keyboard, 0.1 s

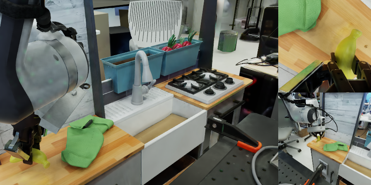R -252 387 467, -14 98 12, -19 9 -98, 26. Camera 459, 0 43 90, 100 0 0

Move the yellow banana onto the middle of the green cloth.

> x26
